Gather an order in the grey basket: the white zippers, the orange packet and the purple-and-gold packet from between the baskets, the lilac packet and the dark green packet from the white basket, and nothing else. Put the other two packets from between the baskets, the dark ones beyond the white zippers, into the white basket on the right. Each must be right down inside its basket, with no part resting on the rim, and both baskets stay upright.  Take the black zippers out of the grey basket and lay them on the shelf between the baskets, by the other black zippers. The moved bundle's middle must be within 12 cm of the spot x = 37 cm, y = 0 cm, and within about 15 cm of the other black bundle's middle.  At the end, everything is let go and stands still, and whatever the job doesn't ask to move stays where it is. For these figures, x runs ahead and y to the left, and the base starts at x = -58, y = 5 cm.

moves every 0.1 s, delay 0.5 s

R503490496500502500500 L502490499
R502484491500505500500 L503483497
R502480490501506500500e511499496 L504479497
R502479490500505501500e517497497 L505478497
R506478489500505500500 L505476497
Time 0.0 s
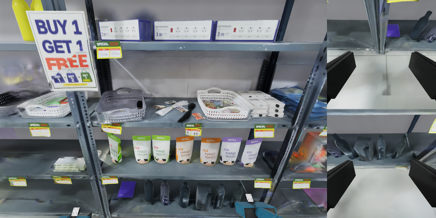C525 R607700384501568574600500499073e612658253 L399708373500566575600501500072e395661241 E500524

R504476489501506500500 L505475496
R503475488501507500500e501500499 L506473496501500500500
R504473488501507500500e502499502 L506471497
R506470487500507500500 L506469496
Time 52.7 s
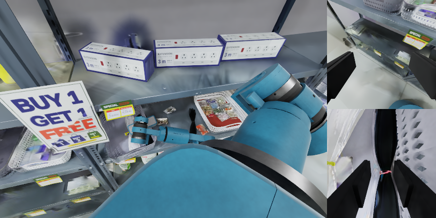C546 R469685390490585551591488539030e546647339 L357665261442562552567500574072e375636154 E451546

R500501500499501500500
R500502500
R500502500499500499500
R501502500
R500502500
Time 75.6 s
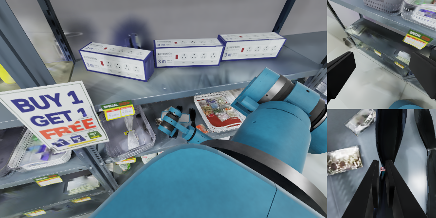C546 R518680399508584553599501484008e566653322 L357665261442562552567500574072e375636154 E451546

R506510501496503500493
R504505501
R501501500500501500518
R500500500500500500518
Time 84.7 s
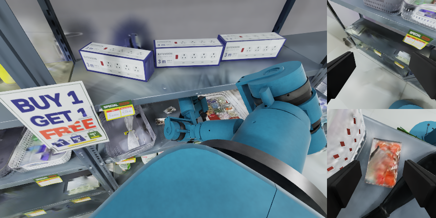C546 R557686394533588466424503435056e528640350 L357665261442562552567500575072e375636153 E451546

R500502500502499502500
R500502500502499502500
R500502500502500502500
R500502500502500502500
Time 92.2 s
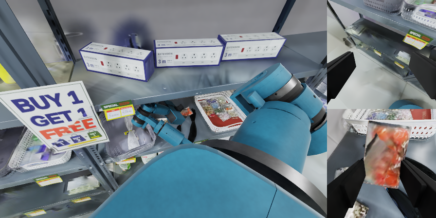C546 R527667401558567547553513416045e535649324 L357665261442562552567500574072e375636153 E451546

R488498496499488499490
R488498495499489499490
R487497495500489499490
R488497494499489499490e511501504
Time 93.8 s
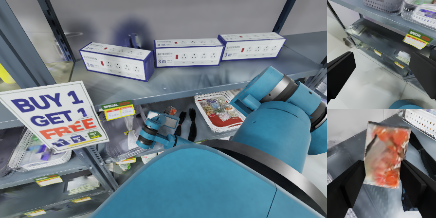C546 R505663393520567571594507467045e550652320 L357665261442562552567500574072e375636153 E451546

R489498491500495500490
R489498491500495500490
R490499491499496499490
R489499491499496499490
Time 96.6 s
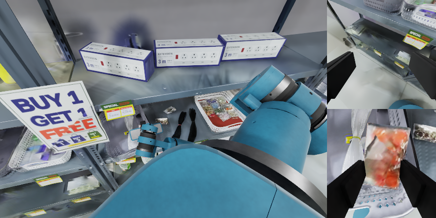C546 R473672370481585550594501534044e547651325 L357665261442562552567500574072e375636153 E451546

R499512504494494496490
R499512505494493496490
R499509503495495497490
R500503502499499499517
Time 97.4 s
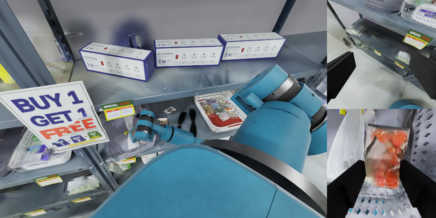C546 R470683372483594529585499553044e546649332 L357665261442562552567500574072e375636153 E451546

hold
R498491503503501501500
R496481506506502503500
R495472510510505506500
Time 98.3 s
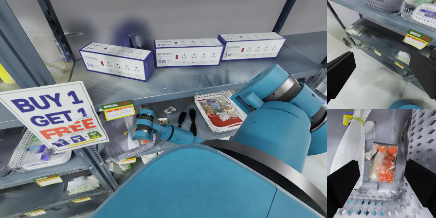C546 R469675375480590538587498549060e545649333 L357665261442562552567500574072e375636153 E451546

hold
hold
hold
R503497504503505501500
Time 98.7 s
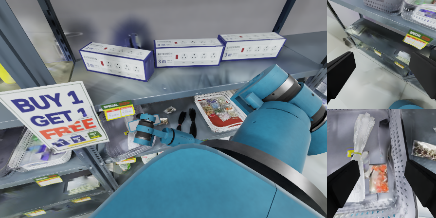C546 R471667380481582554594500534060e545649331 L357665261442562552567500574072e375636153 E451546

R507494508505510502500
R509495509505512502500
R510497509505513501500
R510499508505513501500
R510499508505513501500
R511501508504513501500
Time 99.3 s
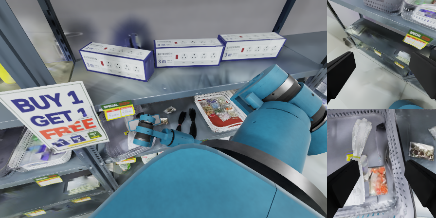C546 R472665382482580557596500529060e544649331 L357665261442562552567500574072e375636153 E451546

R511502508503512501500
R511502507503511500500
R511501507503512500500
R511502508504512500500
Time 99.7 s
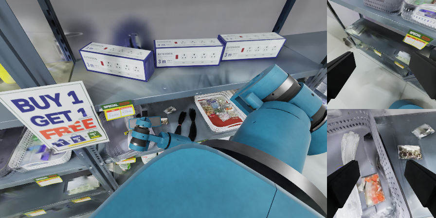C546 R477664386494575566600501508060e543649328 L357665261442562552567500574072e375636153 E451546

R511502508503512500500
R511503507503512500500
R511503508503512500500e494497507
R511503507503511499500e494496509
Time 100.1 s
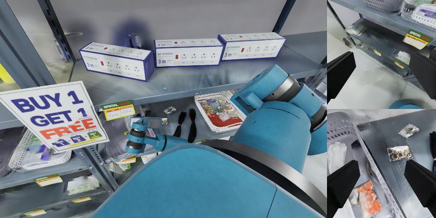C546 R482665389506572570599502490060e541649327 L357665261442562552567500574072e375636153 E451546

R511503508503511499500
R511505508503511499500
R510505508503511499500
R509506507501510499500
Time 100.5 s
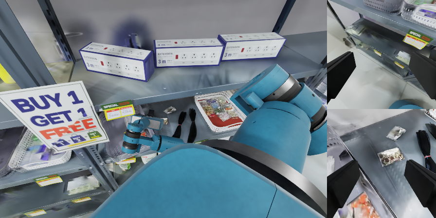C546 R486667392519569570596503472060e538648327 L357665261442562552567500574072e375636153 E451546

R509507506500509500500
R509508506501508500500
R509509506501508499500e498497509
R508509506499511501500e493494511
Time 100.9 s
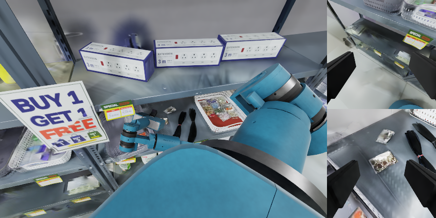C546 R491669396532565569590503456060e535647329 L357665261442562552567500574072e375636153 E451546

R507508508497512502500
R503504505498507501500
R502504505498508502500
R503506506496512503500
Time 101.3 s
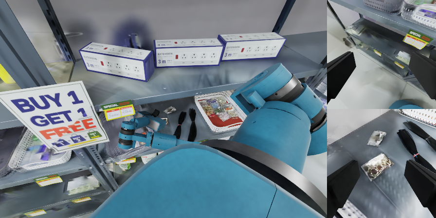C546 R495672397540564566584503446060e533646330 L357665261442562552567500574072e375636153 E451546

R503504506497511503500
R502504505497510503500
R502504505496511503500
R502503506497511504500e492490516
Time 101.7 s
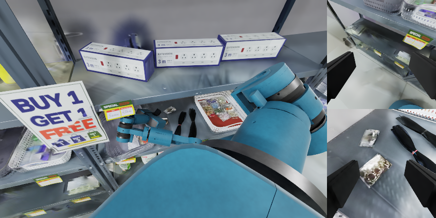C546 R497676400548567556575503433060e529643334 L357665261442562552567500574072e375636153 E451546

R501502504498506502500e498494512
R502501505499506502500
R501502504498508503500
R501503504498508503500
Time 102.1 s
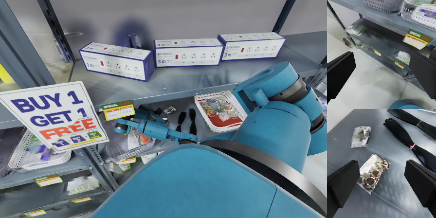C546 R499678403553572544562502422060e524641337 L357665261442562552567500574072e375636153 E451546

R501502504498508503500
R501501502498505502500
R500501502499504502500
R501502503499505502500
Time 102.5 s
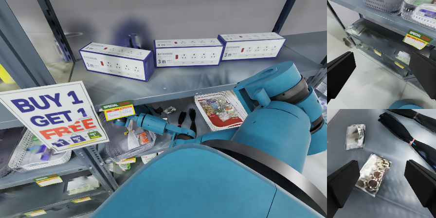C546 R499679404554576536553502415060e522638341 L357665261442562552567500574072e375636153 E451546

R501501503499506502500
R501501503499506502500
R500501502499505502500e501495510
R500501502499504502500e502496510
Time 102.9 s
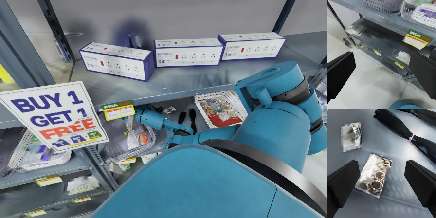C546 R499680405554578530546502411060e519636344 L357665261442562552567500575072e375636153 E451546

R501500503499503501500
R501501502499504502500
R501501502500504502500
R501501502500504502500
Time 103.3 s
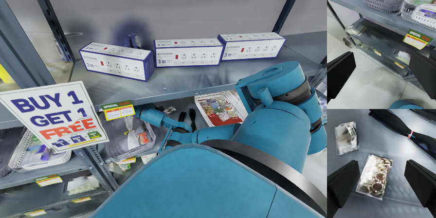C546 R499681405554581524538501408060e518634346 L357665261442562552567500575072e375636153 E451546

R501501502499504502500
R501501502499504501500
R500500502499504501500
R500500502499504502500
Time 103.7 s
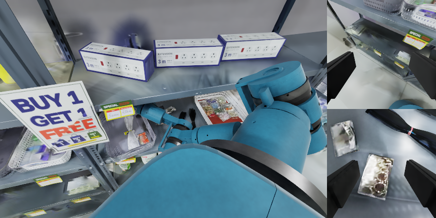C546 R500681406553582520533501406060e518633348 L357665261442562552567500575072e375636153 E451546

R500501502500504502500
R500501502500503502500
hold
hold
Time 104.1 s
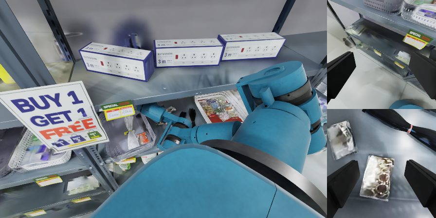C546 R500682407552584515527501404060e518632350 L357665261442562552567500575072e375636153 E451546

hold
hold
R500501500
R500502500500502500500
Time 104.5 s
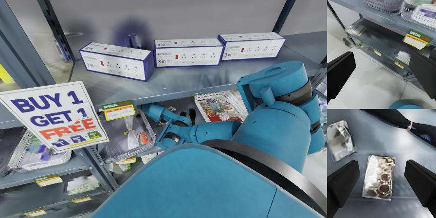C546 R500682407551585513523501403060e518631351 L357665261442562552567500575072e375636153 E451546

R500502501
R499502501500502500500
hold
R499502500499502501500
R500502500
R500501500500502500500
R499502500
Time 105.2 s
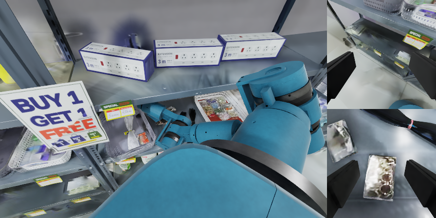C546 R500683408551585512521501402060e517631351 L357665261442562552567500575072e375636153 E451546

R499502500500502501500
R500502500
R500502501500502500500
R499502501
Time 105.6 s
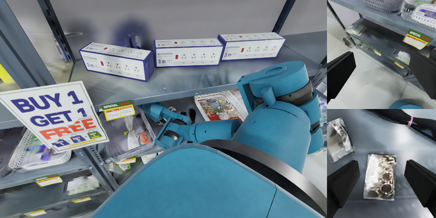C546 R500684408551586510518501402060e517630352 L357665261442562552567500575072e375636153 E451546

R499502500500501501500
R500502500500502501500
R500502500
R499502500499502500500
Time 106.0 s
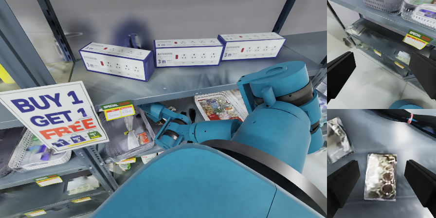C546 R500685408550586508515501401060e516630352 L357665261442562552567500575072e375636153 E451546

R499502500
R499502501500502501500
R500502501
R500502500500502500500
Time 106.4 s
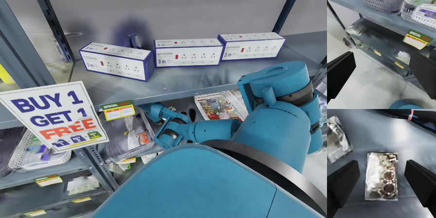C546 R499686408550586507513501401060e516629353 L357665261442562552567500575072e375636153 E451546

hold
R500502500
R500502500e504500503
R500502500e504500503
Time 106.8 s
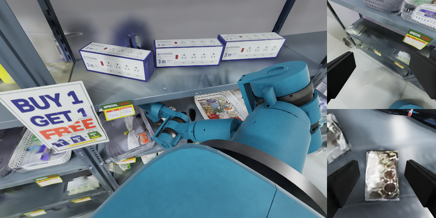C546 R499687408549587506510501401060e515628353 L357665261442562552567500575072e375636153 E451546

R501502501
R500502500
R500502500
R500502500
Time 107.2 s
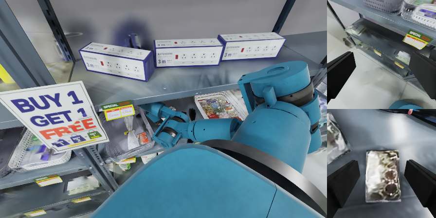C546 R498688408549587505509500400060e515628354 L357665261442562552567500575072e375636153 E451546

R500502500
R500502500
R500502500
R500502500
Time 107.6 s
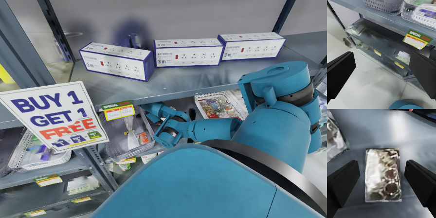C546 R499688408549587505509500400060e516628355 L357665261442562552567500575072e375636153 E451546

R500502500
R500502500
R500503500
R500502500
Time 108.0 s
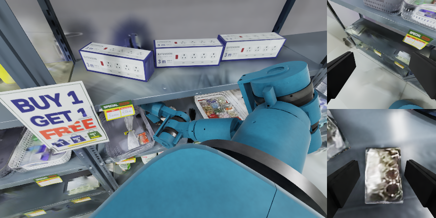C546 R499689409549587505509501400060e516628355 L357665261442562552567500575072e375636153 E451546

R501501500
R501502500
R500502500
R500500500
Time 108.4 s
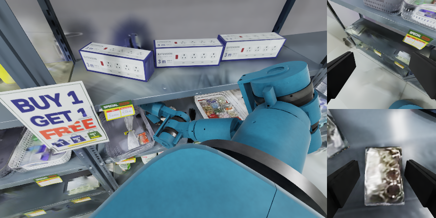C546 R499690409549587505509501400060e516628355 L357665261442562552567500575072e375636153 E451546

hold
hold
hold
R500499500
R500498500
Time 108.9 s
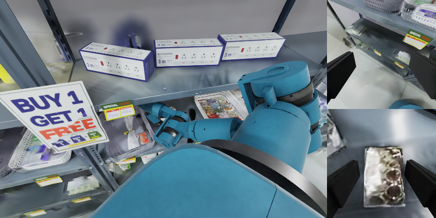C546 R499691409550587505509501400060e516628354 L357665261442562552567500575072e375636153 E451546

R500499500500500500462
R500500500500500500462
R500500500500500500474
R500499500500500500479
R500499499500500500479
R500500500500500500480
hold
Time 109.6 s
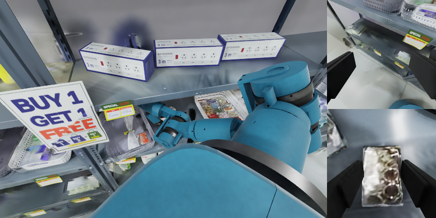C546 R499690409549587505509501400044e516628354 L357665261442562552567500575072e375636153 E451546

R504490501500499497490
R507480502501497493490
R514469507502496489490
R521462509502495486490
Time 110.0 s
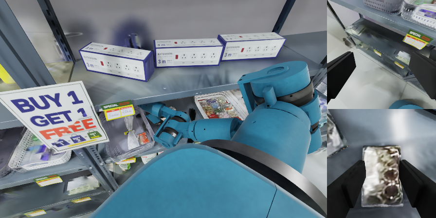C546 R499690409549587505509501400043e516628355 L357665261442562552567500575072e375636153 E451546

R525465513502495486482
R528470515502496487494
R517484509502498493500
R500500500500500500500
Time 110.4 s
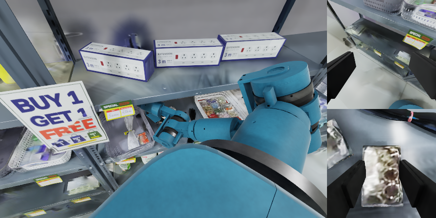C546 R503683409558581507512500401040e516627356 L357665261442562552567500575072e375636153 E451546

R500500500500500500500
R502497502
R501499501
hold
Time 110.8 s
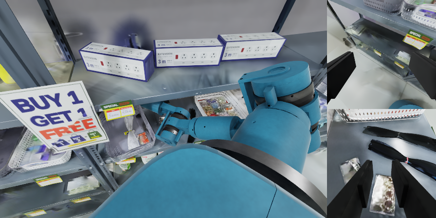C546 R513671414570570513517501402023e516625358 L357665261442562552567500575072e375636153 E451546

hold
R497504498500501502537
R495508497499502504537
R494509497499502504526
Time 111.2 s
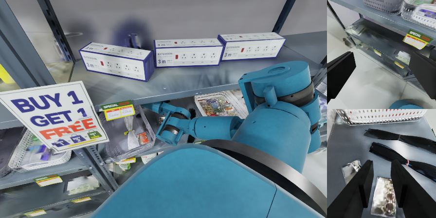C546 R512671414570570513518501402023e517625358 L357665261442562552567500575072e375636153 E451546

R494508497499501504510
R495508497499501503500
R497505498
R497504498500502503500
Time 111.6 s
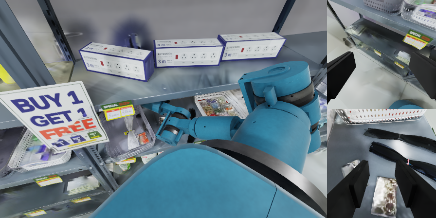C546 R512672414569571512517501401042e517626358 L357665261442562552567500575072e375636153 E451546

R496505498500503504500
R497506497500503503500
R497505498499503503500
R497504498499503503500
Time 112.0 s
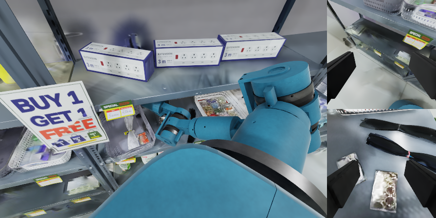C546 R510676413566575510515500401060e517626358 L357665261442562552567500575072e375636153 E451546

R497503499500502502500
R498503499500502502500
R498503499
R498503499500501501500
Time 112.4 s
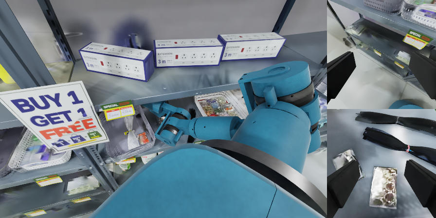C546 R508678412562578507510500401060e517626358 L357665261442562552567500575072e375636153 E451546

R498502499500502502500
R498502499
R499502499
R499502499500501501500
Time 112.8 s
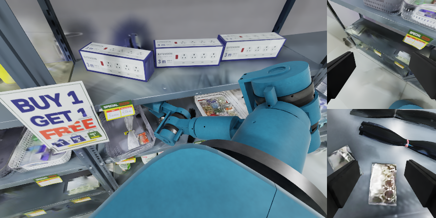C546 R507679412560580505507501400060e517626358 L357665261442562552567500575072e375636153 E451546

hold
R499501499500501501500
R499501499500502501500
R499502499
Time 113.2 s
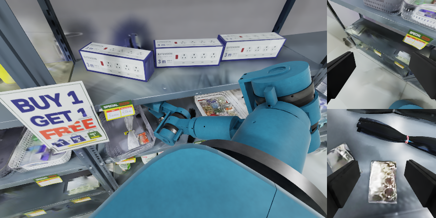C546 R507680411558581504506501400060e516626358 L357665261442562552567500575072e375636153 E451546

R498502499500501502500
R498502499
R499502499500502501500
R499502499
